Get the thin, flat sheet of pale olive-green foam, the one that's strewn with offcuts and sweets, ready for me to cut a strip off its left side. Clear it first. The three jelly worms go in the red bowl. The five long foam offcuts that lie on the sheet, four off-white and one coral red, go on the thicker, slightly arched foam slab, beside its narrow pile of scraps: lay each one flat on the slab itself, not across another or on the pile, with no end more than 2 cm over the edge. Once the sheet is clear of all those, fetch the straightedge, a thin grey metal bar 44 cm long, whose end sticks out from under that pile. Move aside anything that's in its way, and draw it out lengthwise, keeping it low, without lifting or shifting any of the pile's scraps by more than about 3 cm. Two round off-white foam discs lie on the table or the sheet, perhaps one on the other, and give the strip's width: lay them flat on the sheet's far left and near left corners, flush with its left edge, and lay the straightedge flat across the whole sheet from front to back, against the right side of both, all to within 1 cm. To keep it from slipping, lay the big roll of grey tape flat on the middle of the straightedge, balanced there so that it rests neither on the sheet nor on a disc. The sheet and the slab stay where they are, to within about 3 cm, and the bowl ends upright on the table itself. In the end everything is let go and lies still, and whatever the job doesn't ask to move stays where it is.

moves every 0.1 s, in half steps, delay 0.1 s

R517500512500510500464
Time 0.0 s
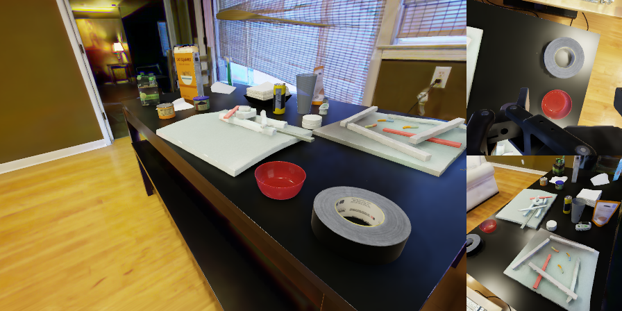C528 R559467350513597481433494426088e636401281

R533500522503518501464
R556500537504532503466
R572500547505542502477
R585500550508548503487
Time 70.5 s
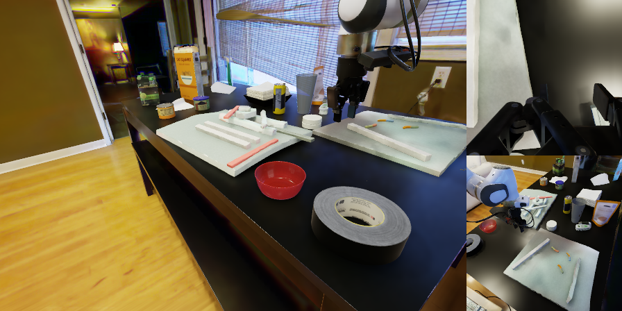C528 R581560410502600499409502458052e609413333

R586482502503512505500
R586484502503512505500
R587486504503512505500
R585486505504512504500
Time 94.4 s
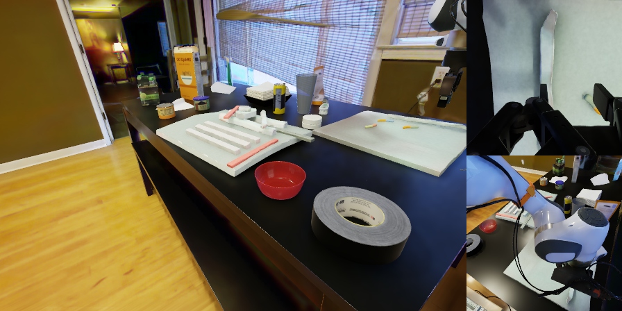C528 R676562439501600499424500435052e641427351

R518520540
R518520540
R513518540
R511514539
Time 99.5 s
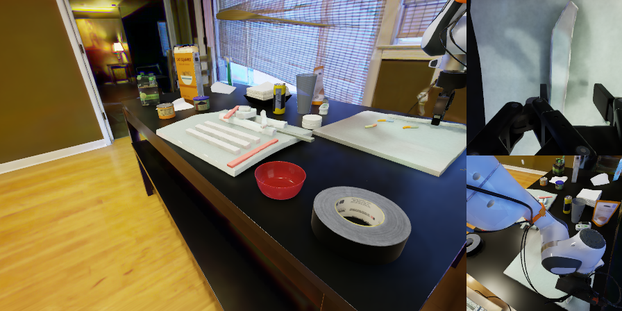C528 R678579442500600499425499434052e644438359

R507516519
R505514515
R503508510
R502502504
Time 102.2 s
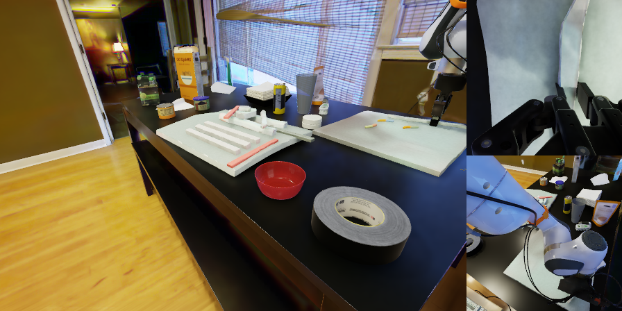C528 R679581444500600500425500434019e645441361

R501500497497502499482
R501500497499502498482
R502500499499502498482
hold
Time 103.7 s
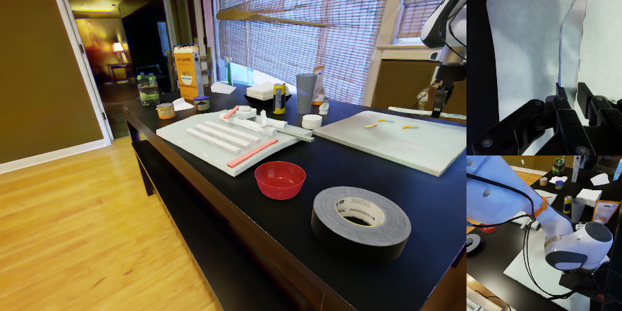C528 R678573445500600500424500435018e643436358

R391424469
R391456465
R401478466
R409490469
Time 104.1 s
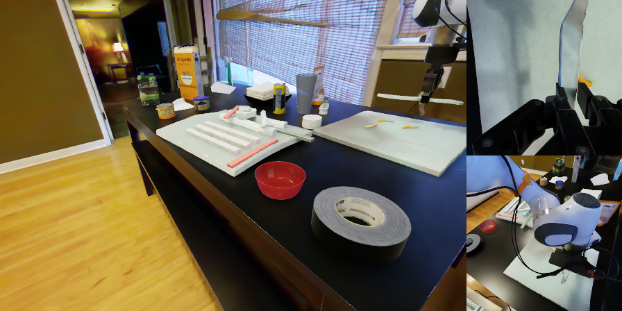C528 R661559443499600499424499435018e635425351

R414494475
R415496482
R413496487505498497490
R410496489506498499490
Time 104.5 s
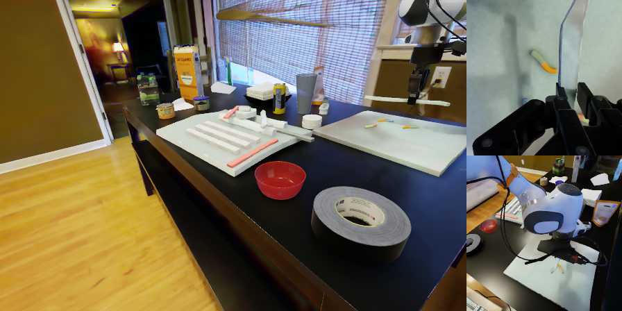C528 R647558439499600496424497435018e630422348

R409496492508498498490
R407496492508498498490
R407496492508498498490
R407494492506498499490
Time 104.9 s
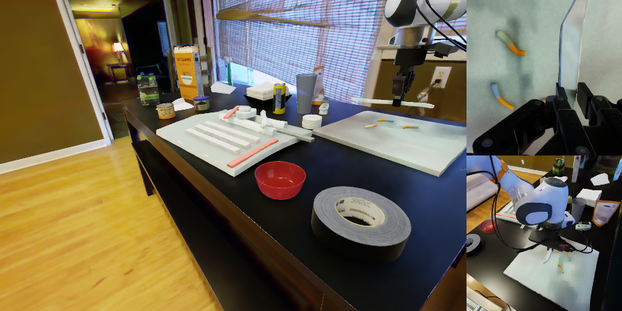C528 R633558436500600496424497435018e625420346

R407494492506498499490
R406494495508498498490
R406496495508500498490
R406496495509500500490
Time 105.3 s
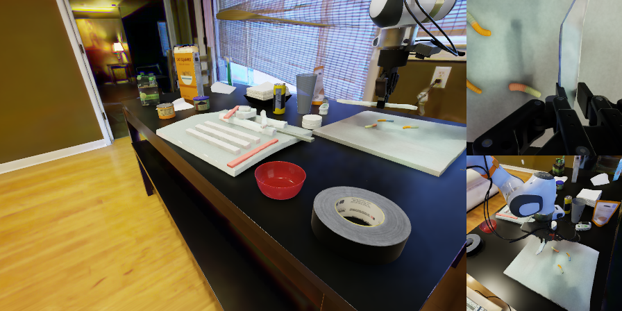C528 R618558433500600496425497434018e621418344

R406496495507498501490
R406496495507498501490
R407496497507498501490
R404496496508498498490
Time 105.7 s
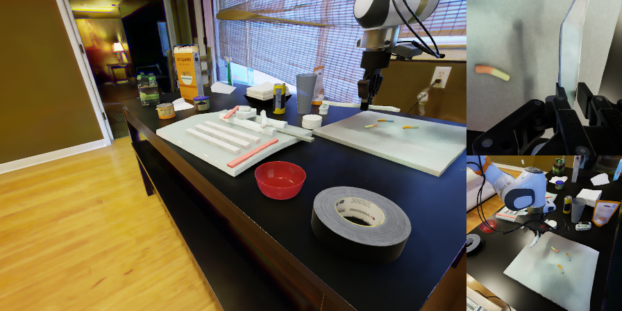C528 R604558431500600496425497434018e616418343

R404496496509498500490
R403496497509500500490
R403496497507500501490
R403496499507500501490
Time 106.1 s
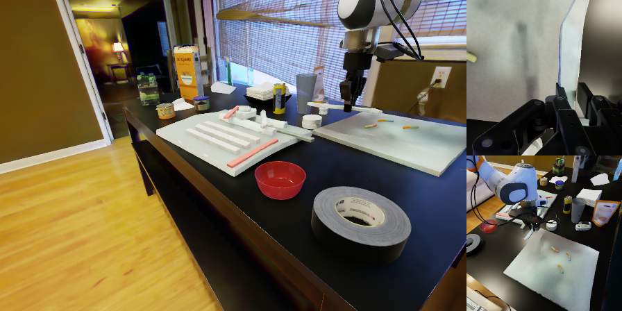C528 R589558428501600497425498434018e611418342

R402498501507498501490
R402498504507498501490
R401498507507498501490
R398500510505498502490
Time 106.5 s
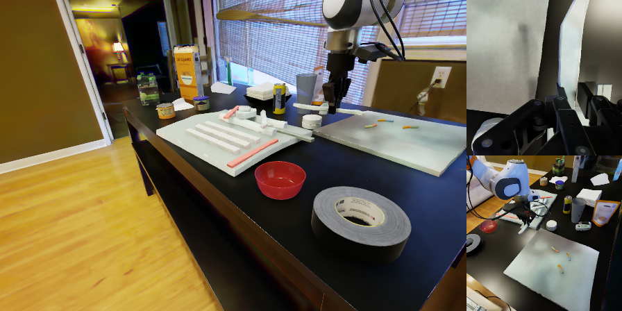C528 R575558424501600497425499434018e607418340

R396504511
R396508511
R397512508
R396514507
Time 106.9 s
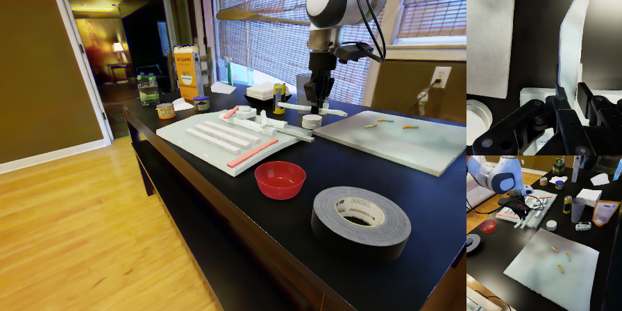C528 R561556422500600499425499434018e602419339

R396512507
R394512508
R394512506
R394512506
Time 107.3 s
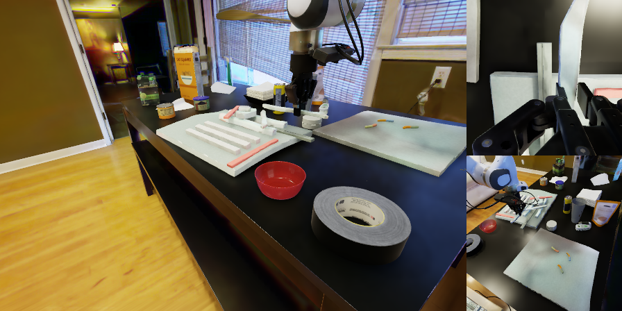C528 R547556420500600499425499434018e597421340

R392514507
R392514507
R392514507
R392514507
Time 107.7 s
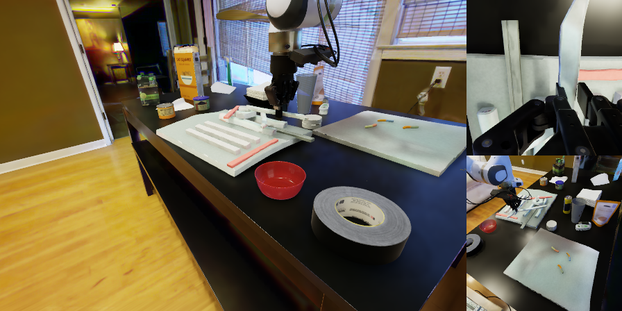C528 R532556418500600499425499434018e592424340

R391514505
R391516505
R389516506
R389518506
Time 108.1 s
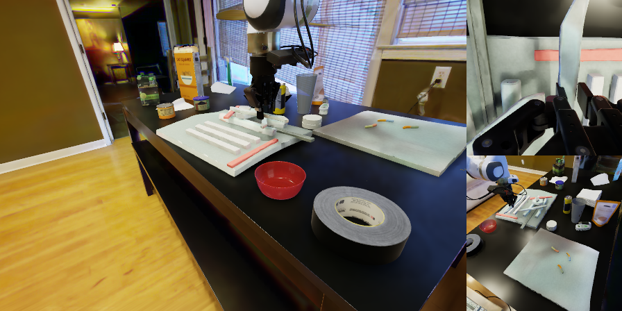C528 R518556415500600499425500434018e586429340

R389518506
R389520506
R389522506
R389524506
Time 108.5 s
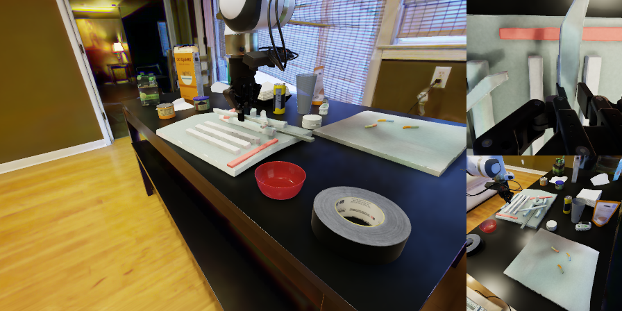C528 R503556413500600499425500434018e579434340

R389534506
R391542505
R394550506
R409568509
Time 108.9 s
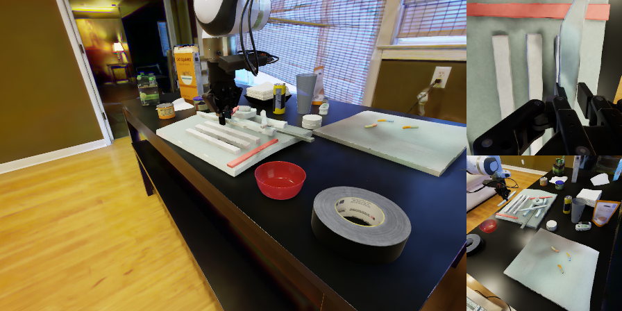C528 R489557411500600499425500434018e573443340

R426578512
R443582515
R454576516
R465560515
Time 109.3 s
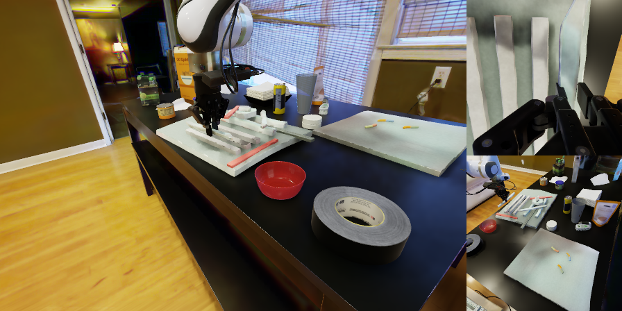C528 R480566410501600499425500434018e567454341

R474550515
R479542512
R486538512
R489536510
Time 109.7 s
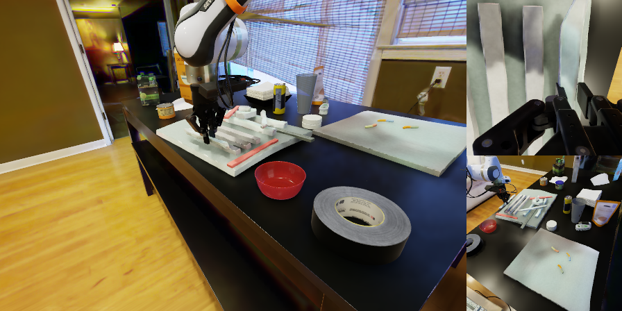C528 R478572411501600499425500434018e565461342

R488536508
R490536507
R490538507
R490532507
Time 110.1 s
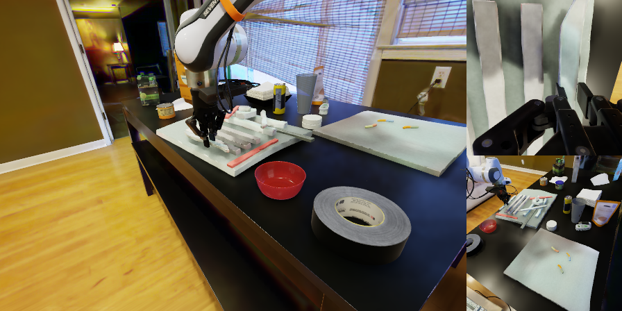C528 R477574411501600499425500434018e565463343

R489526510
R489522510
R489518510
R489518510
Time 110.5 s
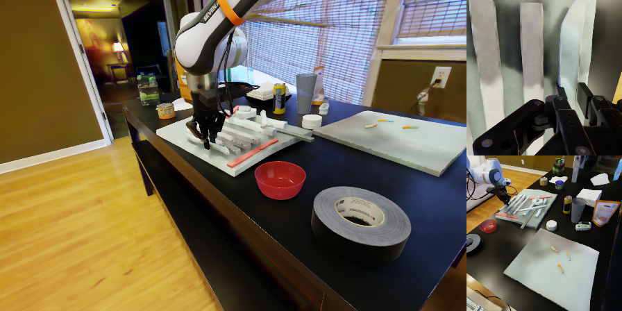C528 R477576411501600499425500434018e564464343

R490518507
R492518506
R493514504501500502514
R496506504501500502512
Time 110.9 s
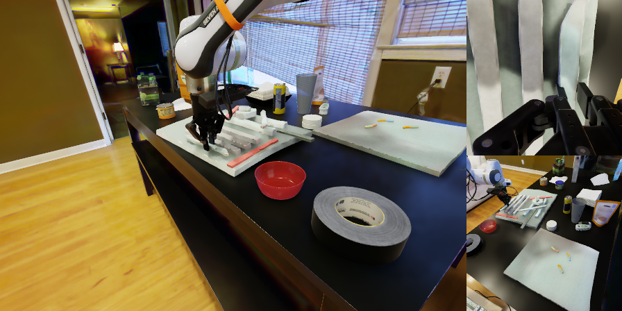C528 R477578411501600500425500434018e564466343

R497500504501500502512
R499496503499500503505
hold
hold
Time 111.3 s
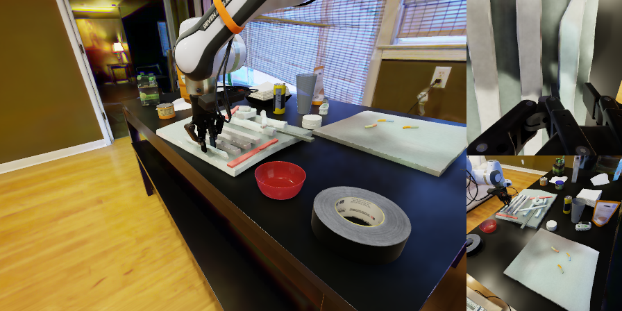C528 R476578412500600500425500434031e564468343

hold
hold
hold
hold
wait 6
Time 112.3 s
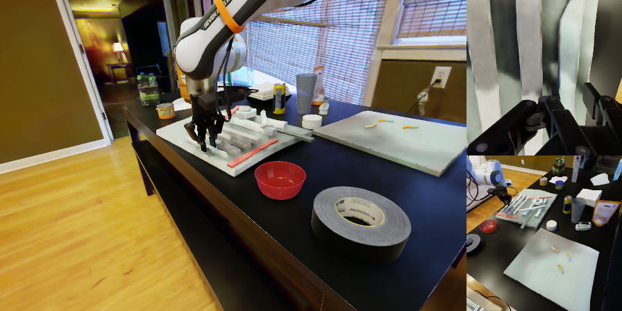C528 R476578412500600500425499434031e564468344

hold
R502498499
R502496499
R502496499
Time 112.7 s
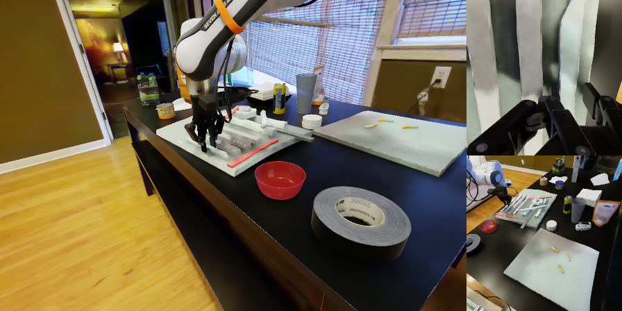C528 R476579412500600500425499434031e564468344

hold
hold
hold
hold
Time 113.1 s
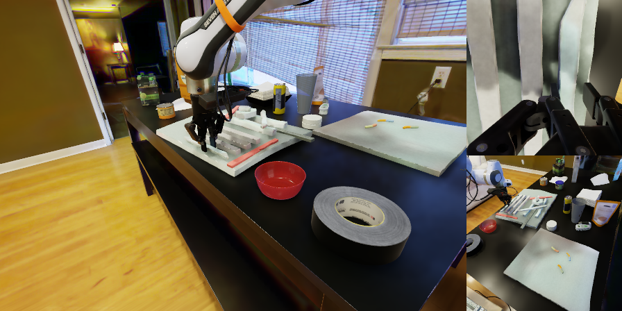C528 R476578412500600500425499433031e564467344

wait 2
R500480500
R500460500
R518424505
R538396508499498498500
R567404514498494496509
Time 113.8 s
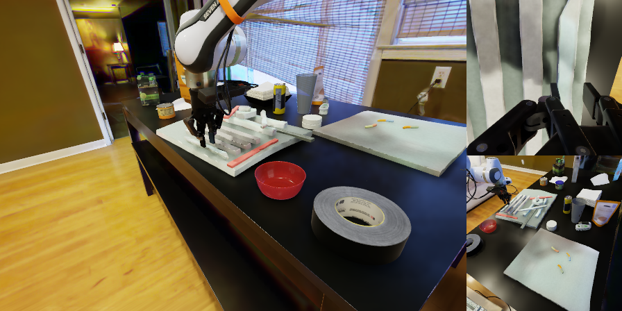C528 R476572413499600501426499433031e565463343

R591424513497492495509
R604448511496492496507
R608472511496490496500
R605484513497490499500
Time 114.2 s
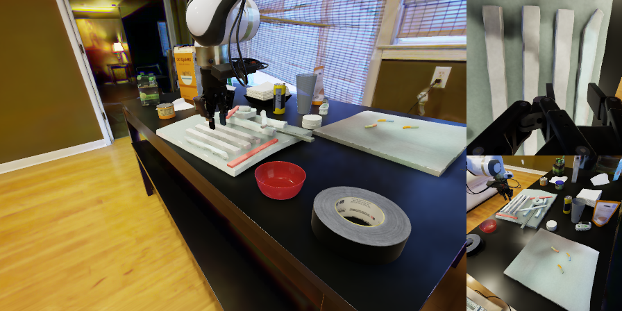C528 R487561417500600500428500431040e571450344

R601490515498490501500
R597494515500490500500
R595492516500488500500
R590492516501488502500
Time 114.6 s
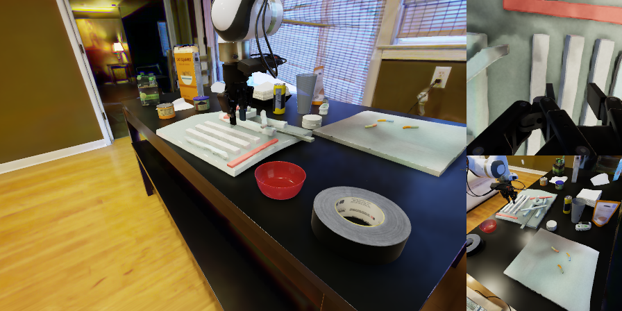C528 R502560420501600499432500427040e578442345

R589492518501488502500
R590492520501488502500
R589492523501490502500
R588492524501490502500
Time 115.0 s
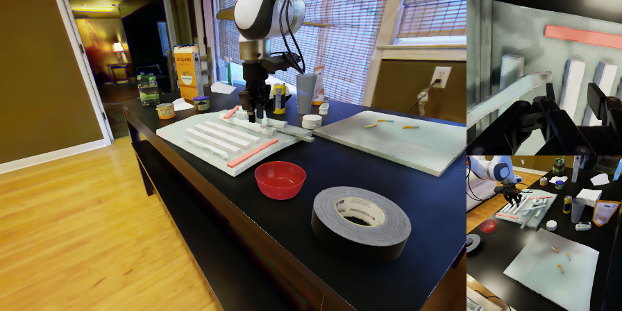C528 R517560424501600499436500423040e584436346

R586490525501488502500
R584490525502488504500
R582490526502488504500
R583490528502488504500
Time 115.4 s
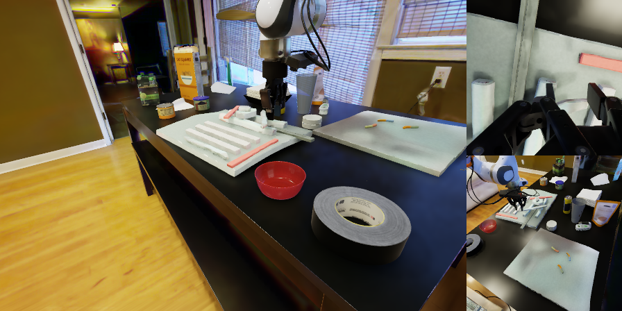C528 R532560427502600499440500420040e590432346

R581490529502490504500
R579490530502490504500
R579492530502488504500
R578492531502488504500
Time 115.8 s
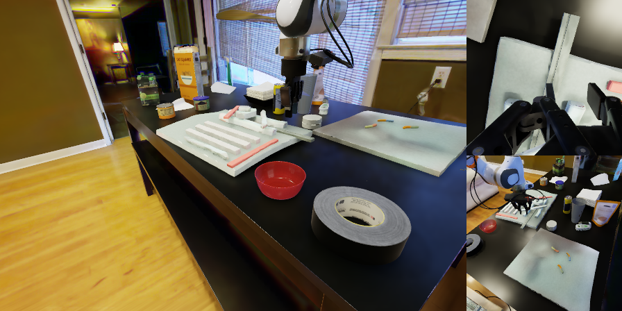C528 R547560431502600499444500417040e596429347

R578492531502488504500
R579490533502490504500
R577490533504490503500
R578490535504490503500
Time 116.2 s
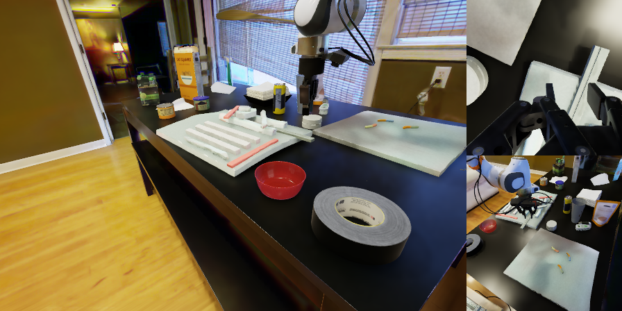C528 R561560434502600498449499414040e602427348

R579490537504488503500
R579490539504488503500
R580490541504488503500
R582490540504490503500
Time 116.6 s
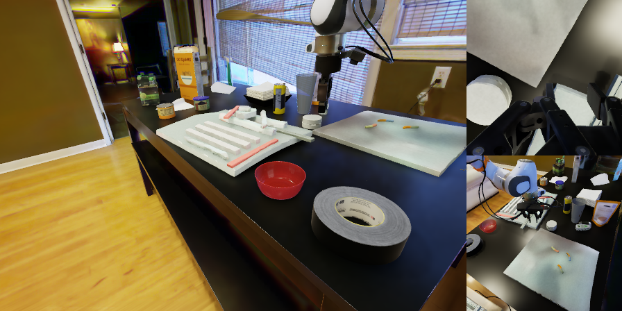C528 R575560438501600498454499411040e608425349

R580492541504490503500
R580492541502490504500
R580492541502488504500
R579492542502488504500
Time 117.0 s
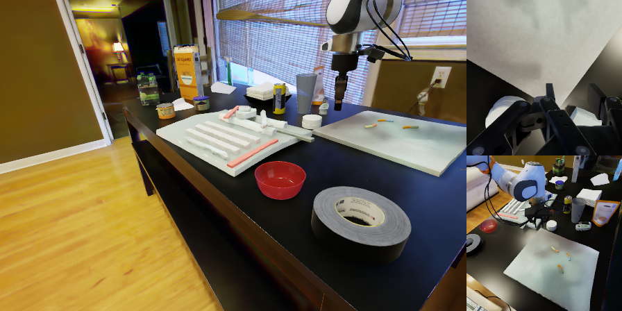C528 R589560442502600498458499409040e613425350

R579490543504490503500
R578490544504490503500
R577490547504490503500
R578490550502490504500
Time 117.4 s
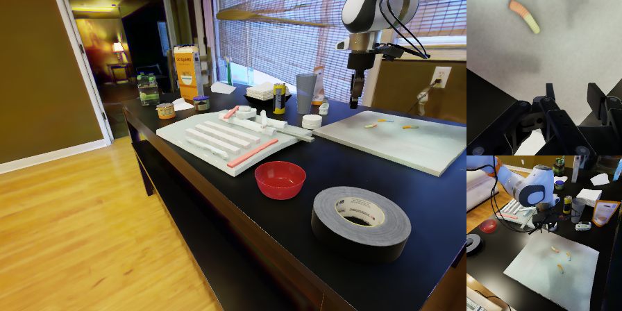C528 R603560445502600498464499407040e618425351

R580492554502490504500
R581492556502490504500
R581498556501488502500
R581502556499488503500
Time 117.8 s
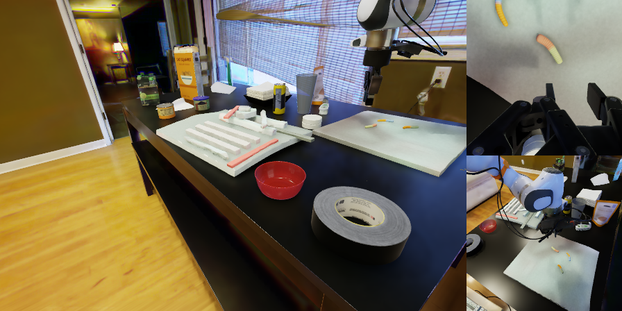C528 R618558448501600500469500405040e624425352

R579506557499490503500
R579510557497490504500
R577514556497490504500
R553514549497492504500
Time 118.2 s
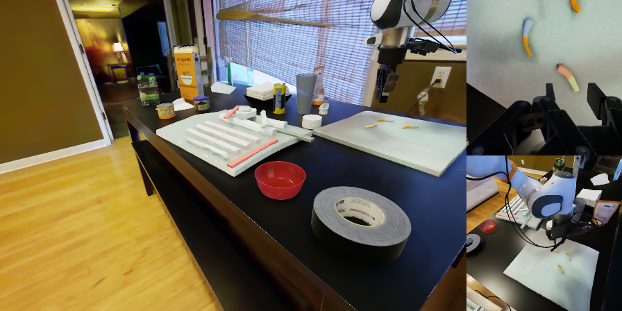C528 R631558452501600501474501403040e628427353

R544522548497494504500
R534526546497494504500
R530528543
R528526542
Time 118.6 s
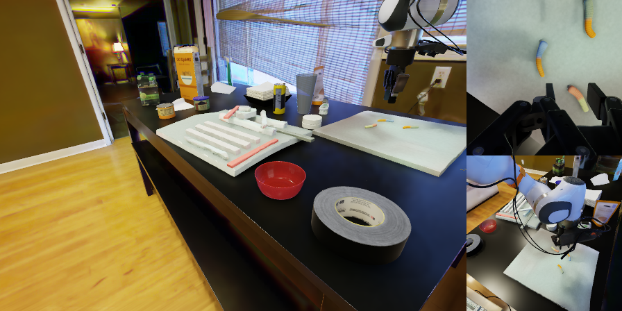C528 R640560455501600500477501403040e632430355

R524524539499498503500
R520520537
R516516537499498503500
R516514537
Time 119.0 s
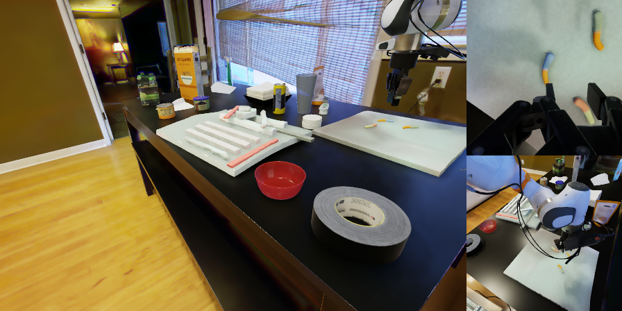C528 R644563456501600500479500402040e634432357

R512512534
R509516531
R504522531
R502518530
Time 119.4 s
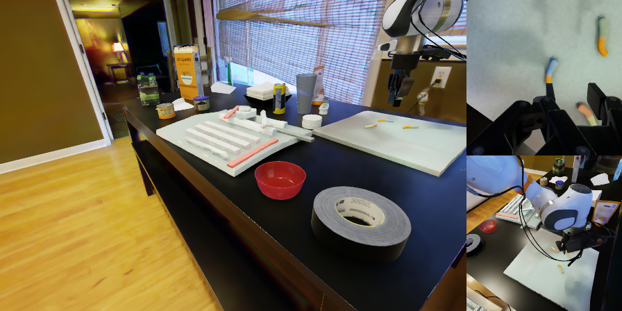C528 R646564457501600500479500402040e634434358

R502516530
R500510531
R502508530
R502506530
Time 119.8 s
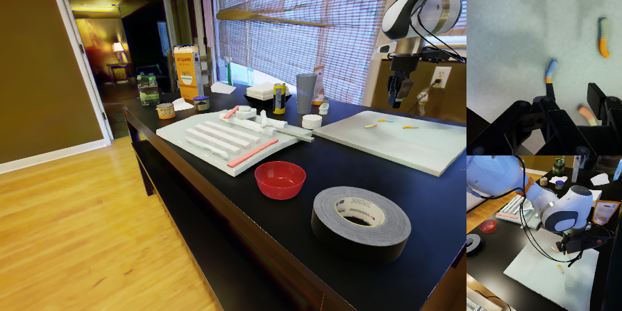C528 R646565457501600500479500402040e634435359

R501506529
R501504529
R500498527
R501492524
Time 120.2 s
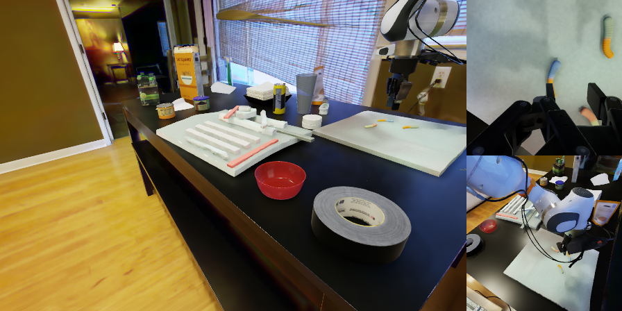C528 R646567458501600499479499402040e635436360

R499490516
R499490507
R498494501
R498498496
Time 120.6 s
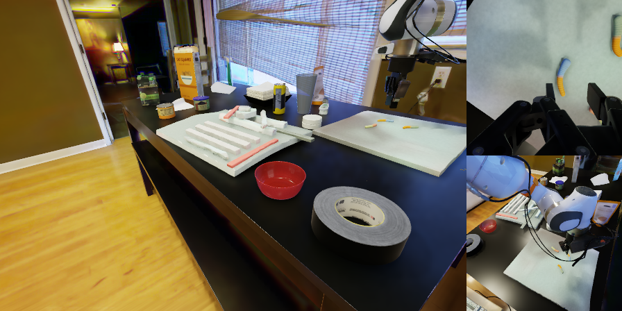C528 R646566461500600500479500402040e635438361

R497500495
R497500495
R497500495
R497500495
R500500496
R500500496
R500500496
R500498496
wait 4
R499516503
R498536505500498500500
R499552507
R499560512
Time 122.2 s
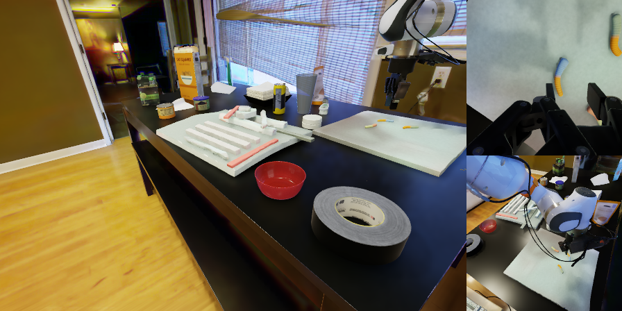C528 R645568460500600499479499402040e635439361

R502560517
R503552523
R503542528506498499500
R503536528506498499500
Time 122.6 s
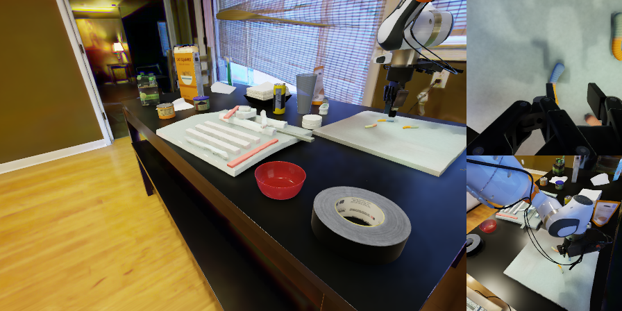C528 R645574458499600497480497402040e635441363

R503532528506500499500
R503532525
R503532525
R503532525
